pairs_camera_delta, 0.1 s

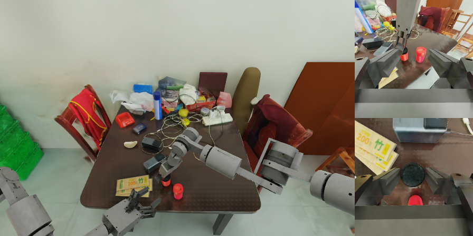R -64 303 889, -20 55 81, 76 -43 49, 52. L -105 328 718, 57 -13 81, 77 43 -47, 60. Base. Camera 900, 0 -73 -68

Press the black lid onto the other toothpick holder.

R: grip=-10 | L: position x=+0 y=+0 z=+0 grip=+1
